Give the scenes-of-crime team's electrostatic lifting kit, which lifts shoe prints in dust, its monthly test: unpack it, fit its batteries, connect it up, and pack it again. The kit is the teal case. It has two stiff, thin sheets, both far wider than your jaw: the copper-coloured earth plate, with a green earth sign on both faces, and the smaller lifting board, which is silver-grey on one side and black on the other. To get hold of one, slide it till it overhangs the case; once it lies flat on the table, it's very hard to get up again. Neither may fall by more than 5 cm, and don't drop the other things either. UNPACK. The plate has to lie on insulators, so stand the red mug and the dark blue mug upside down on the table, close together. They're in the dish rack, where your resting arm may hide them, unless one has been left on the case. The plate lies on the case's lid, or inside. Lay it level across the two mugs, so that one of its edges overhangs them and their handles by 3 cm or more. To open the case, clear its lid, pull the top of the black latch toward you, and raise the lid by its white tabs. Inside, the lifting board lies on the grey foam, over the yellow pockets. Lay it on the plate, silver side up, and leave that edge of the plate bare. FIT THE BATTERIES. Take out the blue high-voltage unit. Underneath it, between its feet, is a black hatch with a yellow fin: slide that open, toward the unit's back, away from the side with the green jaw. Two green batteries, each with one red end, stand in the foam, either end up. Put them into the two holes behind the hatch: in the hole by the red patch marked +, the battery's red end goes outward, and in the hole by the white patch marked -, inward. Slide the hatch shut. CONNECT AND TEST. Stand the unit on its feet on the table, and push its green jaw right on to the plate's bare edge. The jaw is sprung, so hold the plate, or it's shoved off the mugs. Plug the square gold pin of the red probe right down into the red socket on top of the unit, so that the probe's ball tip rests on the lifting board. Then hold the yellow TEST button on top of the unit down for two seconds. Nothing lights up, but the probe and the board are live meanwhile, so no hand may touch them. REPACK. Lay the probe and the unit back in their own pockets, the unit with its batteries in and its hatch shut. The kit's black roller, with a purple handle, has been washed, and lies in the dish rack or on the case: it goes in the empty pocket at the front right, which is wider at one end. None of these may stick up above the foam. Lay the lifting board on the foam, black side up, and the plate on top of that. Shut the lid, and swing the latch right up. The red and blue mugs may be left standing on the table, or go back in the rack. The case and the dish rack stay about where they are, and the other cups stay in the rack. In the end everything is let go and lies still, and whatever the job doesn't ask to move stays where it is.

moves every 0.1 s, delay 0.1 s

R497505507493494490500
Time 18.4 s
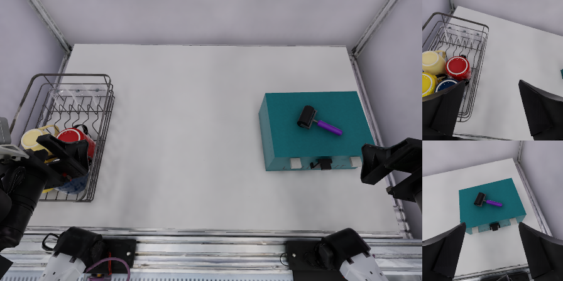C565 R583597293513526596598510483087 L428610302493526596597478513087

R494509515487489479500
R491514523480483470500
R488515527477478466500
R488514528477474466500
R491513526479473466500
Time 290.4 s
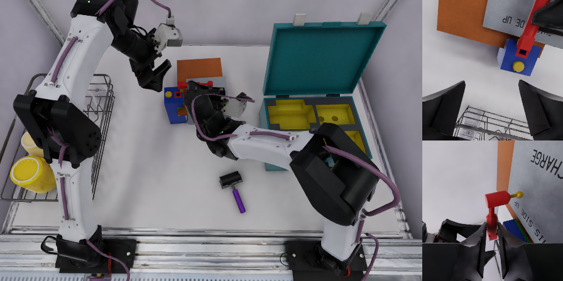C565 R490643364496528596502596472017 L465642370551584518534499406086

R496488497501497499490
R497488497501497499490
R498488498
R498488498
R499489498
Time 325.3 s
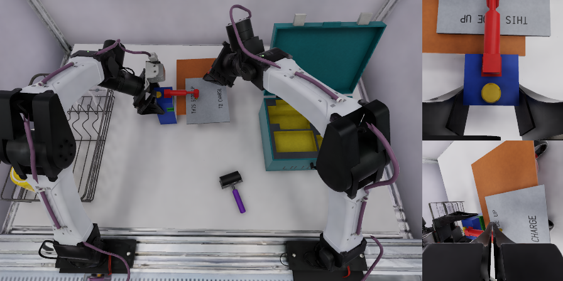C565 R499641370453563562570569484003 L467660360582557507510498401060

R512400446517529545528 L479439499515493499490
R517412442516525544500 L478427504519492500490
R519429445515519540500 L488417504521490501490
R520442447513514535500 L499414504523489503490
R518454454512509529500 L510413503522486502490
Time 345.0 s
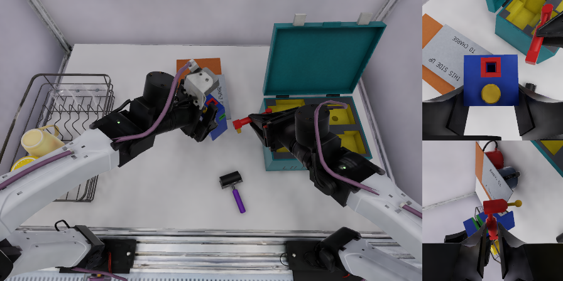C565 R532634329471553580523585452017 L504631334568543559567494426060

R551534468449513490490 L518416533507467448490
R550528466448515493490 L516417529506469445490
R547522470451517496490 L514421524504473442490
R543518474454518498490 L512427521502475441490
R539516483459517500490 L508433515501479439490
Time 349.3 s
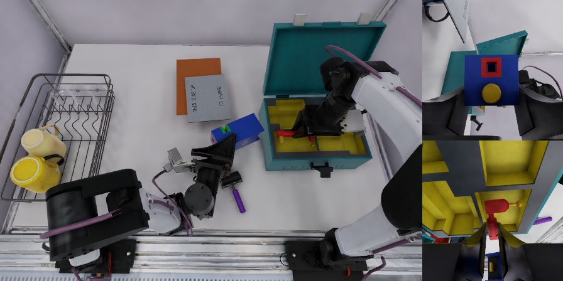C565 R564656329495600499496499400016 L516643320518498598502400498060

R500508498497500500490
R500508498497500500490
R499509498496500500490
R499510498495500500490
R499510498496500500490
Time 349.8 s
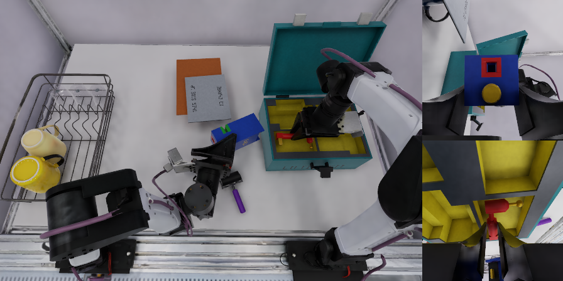C565 R564659328495600495496495400016 L516643320518498598502400498060

R500506498497500500490
R500502499
hold
hold
R500500499499500500514
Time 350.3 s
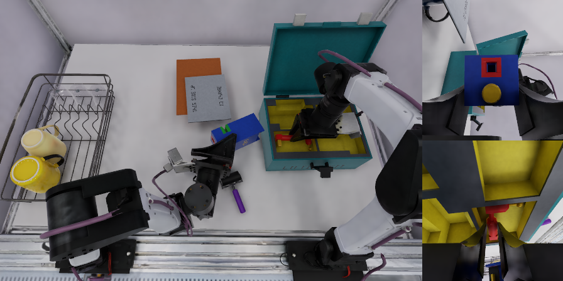C565 R564661328495600492496492400016 L516643320518498598502400498060

R500500499499500500511
R500500499499500500509
hold
R500500502
R500500502
R500499502
R500500502
R500500502
R500500502
R500499502
R500499502
R500500502
R500499502
hold
R499485501506500500500
R499471502511500500500
R492448502518497500500
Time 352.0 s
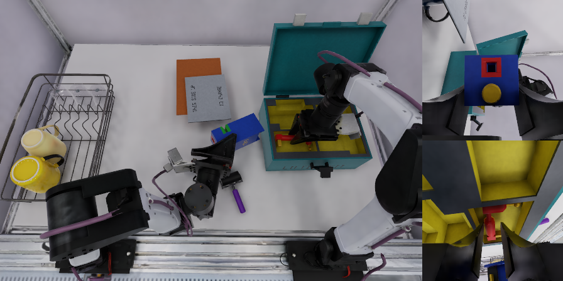C565 R564661327495599491497491400026 L516643320518498598502400498060

R486428502524495500500
R477416500526493500500
R469414496524490499500
R463421490519489499500
R461428487516488499500
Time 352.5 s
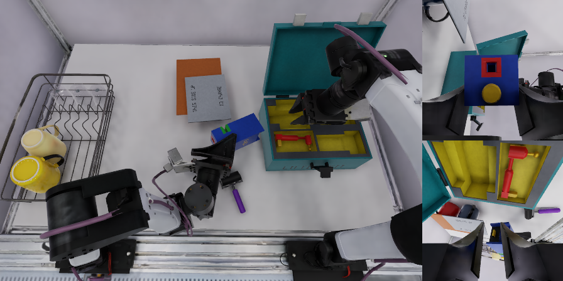C565 R556634332492597524505524403026 L516643320518498598502400498060

R457442483511486498540
R453453481507485498540
R453475478501485496540
R455497480495486494518
R463519482490488491513
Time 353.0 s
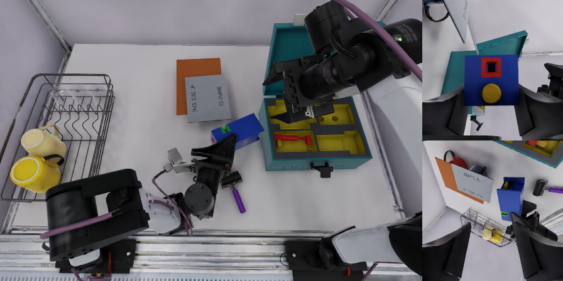C565 R537612329483591538523541412069 L516643320518498598502400498060

R469526483489490490500
R478526485491492491500
R483524487492493492500
R492514490495496494500
R499508493497498495500
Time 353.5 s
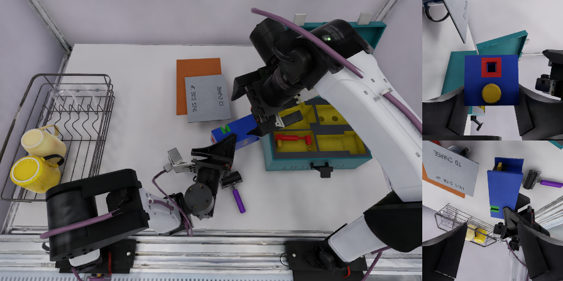C565 R521622324486596523540527412082 L516643320518498598502400498060

R503517494494500493500
R505528495491500491500
R505528495491500491500
R505521494493500493500
R506511492496500494500
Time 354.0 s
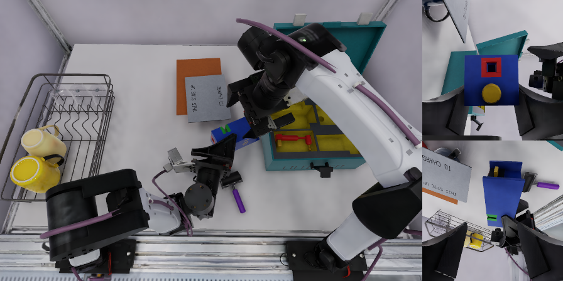C565 R520629324490598516542519411082 L516643320518498598502400498060

R507504491498500496500
R507504491498500496500
R506504491498500496500
R506502492498500496500
R504500494
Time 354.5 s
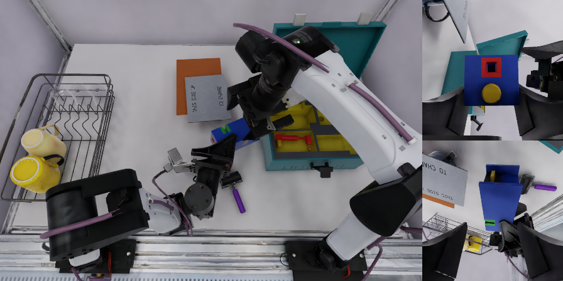C565 R521631324492599514542516411082 L516643320518498598502400498060

R503498496
R502498498
R501497499
R500497500
R499497500
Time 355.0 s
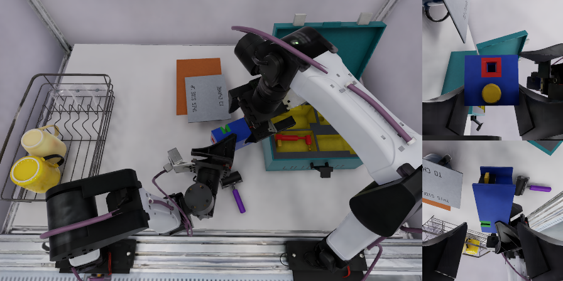C565 R522632322495599513542513410082 L516643320518498598502400498060

R499497501
R499497501
R499497501
R499497501
R499497501
R499497501
R500505501499499500500
R500511502497499499500
R500516502495499499500
R500516502495499499500
R500519502494499498500
R500522501493499498500
R500525501492499497500
R500527501491498497500
R500527501491498497500
R500527501490498497500
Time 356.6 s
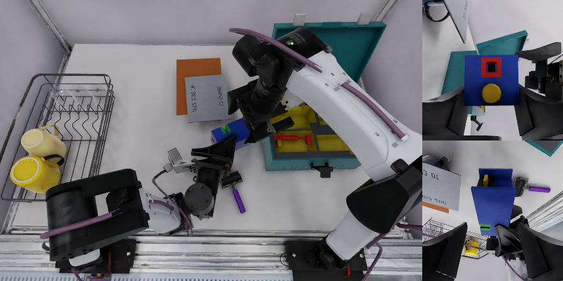C565 R522634323497599510543511410082 L516643320518498598502400498060

R501523500492498498500
R501519499493498499500
R502515499494499499500
R502515499494499499500
R502515499494499499500
R502515499494499499500
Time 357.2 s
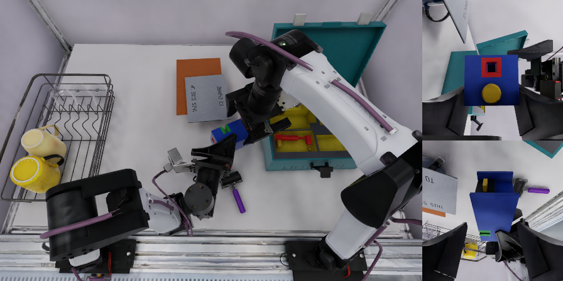C565 R521637323498600507543507410082 L516643320518498598502400498060

R502514499495499499500
R501511498496499499500
R500506498
hold
hold
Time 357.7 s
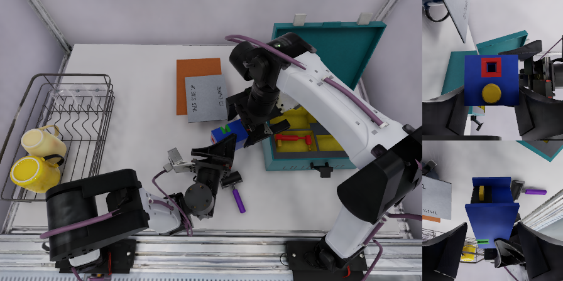C565 R522640323499600502544502410082 L516643320518498598502400498060

hold
R500500501500500500460
R500500501500500500460
R500500501500500500470
R500499501500500500485
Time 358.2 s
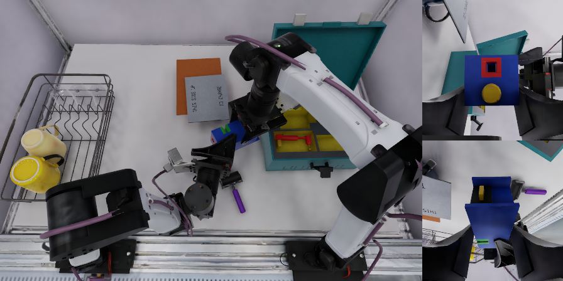C565 R522640322499600502544502410056 L516643320518498598502400498060

R500500501500500500485
R500500501500500500485
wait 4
L500499500500500500528
L500499500500500500527
L500499500500500500524
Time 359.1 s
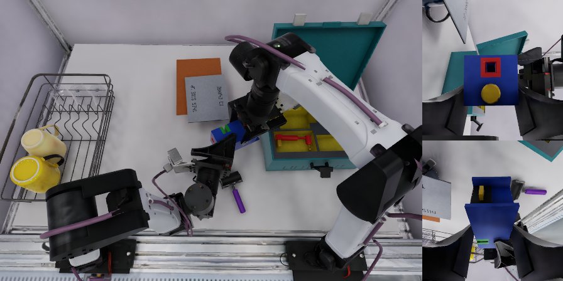C565 R522641323499600501545502410056 L516642320518498598501400497073

R500495500 L500504500
R500492499 L500505500499500503500
R500492499 L500505500499500503500
R500492499 L500504500
R500493499 L500504500
R500493500 L500504500
R500493500 L500504500
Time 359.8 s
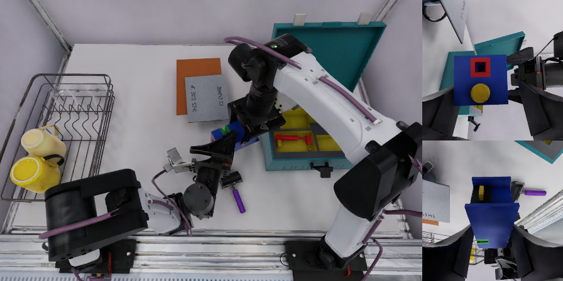C565 R522642323500600500544500410056 L516642320518497598500400497086

R500493499 L500504500
R499493500 L500503500
R499494500 L500502500
R499497501
hold
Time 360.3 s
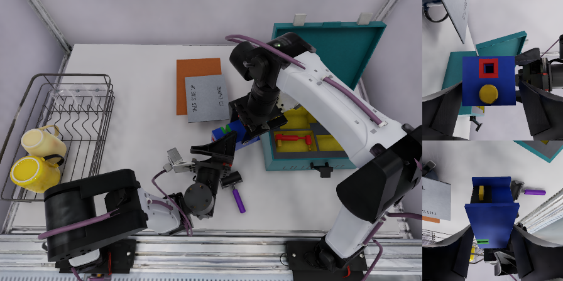C565 R522640323499600502544502410056 L516642320518498598502400498086

hold
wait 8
R502501515502503501490 L490501497498505507500
R505500531503506502490 L480500495497509515500
R508500544505508503490 L454501508492513522460
R511504551504510502490 L436503523488516525460
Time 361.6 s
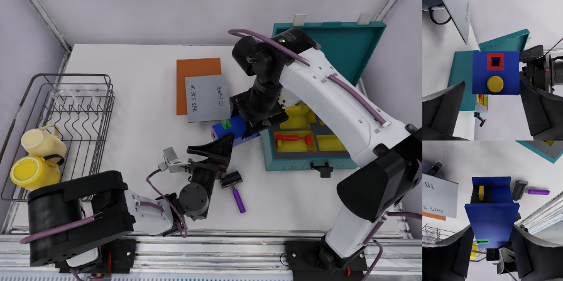C565 R522639325497600504543505410056 L513643319520500598506400499086

R521503549506510502490 L426511525486513523470
R537499550511510499490 L421520516485508518485
R572497550516514493490 L417524509487497511485
R603496557521519486490 L410526510488487507485
R621498554521523483490 L418525507491484505493
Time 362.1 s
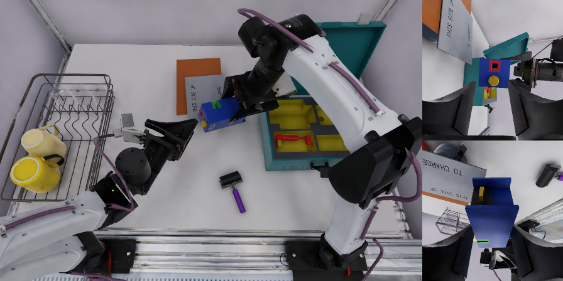C565 R522635339481598510531515406056 L485634327533512594524403504048

R590492531519516489490 L447511498495492501500
R551495510514507495490 L463504495499495499500
R537502504510505498490 L466500496501494498500
R537509503506506499490 L479503498500497499500
R538512503504508499490 L492507498
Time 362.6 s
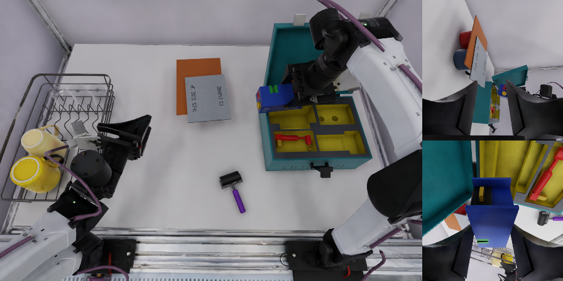C565 R556635347499597525512525404056 L461633328515511598522403508045

R533514501502507499490 L501510499497502501500
R526514499501505498490 L503511499497502501500
R517520500499503498490 L503510499498502501500
R512526501497502499490 L503509499
R507521503 L503507499
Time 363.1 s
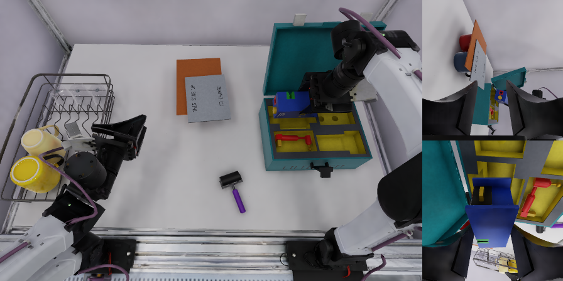C565 R567641345502598521502521402056 L459633328515511598521403508045

R505516504 L502502500
R503513506 L501496501
R502512506 L500495501
R502513505 L500495501
R502513505 L499497500
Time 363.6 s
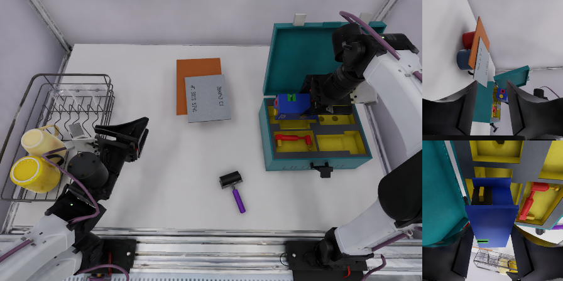C565 R568642345502598521501521402056 L460635328516512598522403509045

R502512504
R502509503
R501505502
hold
hold
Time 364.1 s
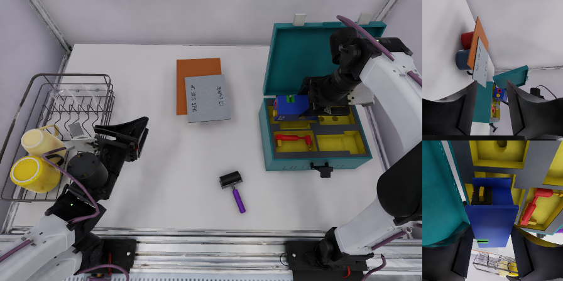C565 R568645346502598520502520402056 L460635328516512598522403508045

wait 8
R499500496499498500490
R498501493499497500490
R498501493499497500490
R498499495
R498502499499499500490
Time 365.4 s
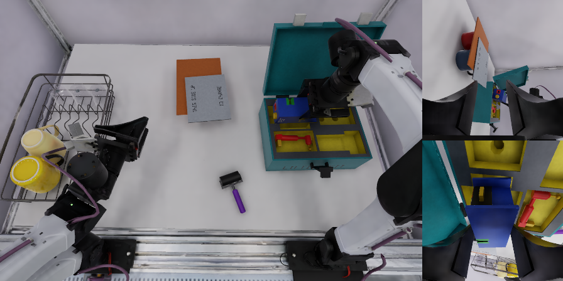C565 R568647345502598519503519402056 L460635328516512598522403508045

R498507501497499500490
R499513502495500500490
R500519503494500500490
R500521503493500500490
R499520502493499500490
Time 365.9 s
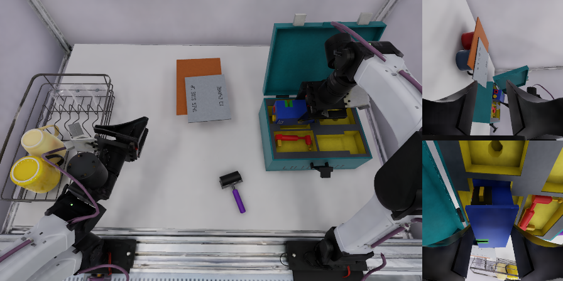C565 R568651345503599515503515401056 L460635328516512598522403508045

R499518502493499500490
R499515502494499500490
R500511502495499500490
R499504501496499500490
R500502501497499500490
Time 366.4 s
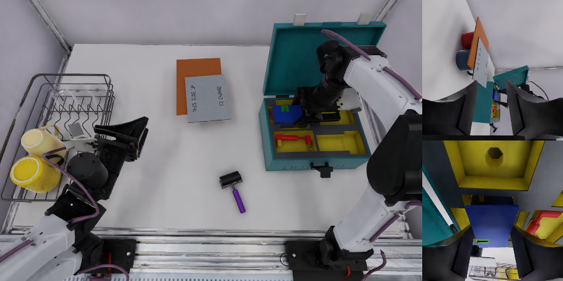C565 R568659346503600508503508400056 L460635328516512598522403508045

R499502501497499500490
R500503501497499500490
R499505501496499500490
R499503502497499500490
hold
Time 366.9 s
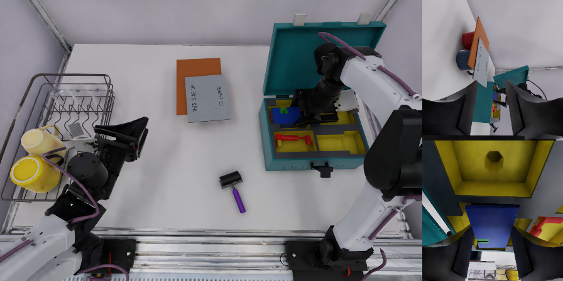C565 R568662347503600505504505400056 L460635328516512598522403509045

hold
hold
hold
hold
hold
